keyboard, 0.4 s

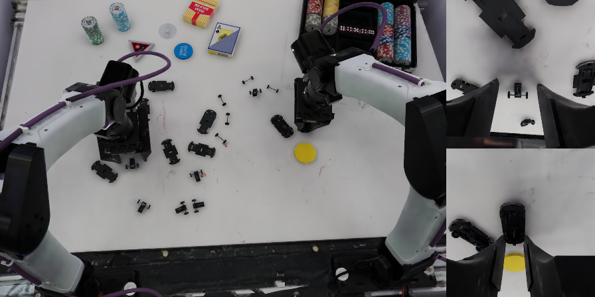R 197 786 382, 1 98 21, 100 0 -6, 28. L -212 786 300, -2 99 14, 99 0 14, 53. Camera 803, 0 93 37, 100 0 0

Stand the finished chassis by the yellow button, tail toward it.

R> f1 z12 L> x40
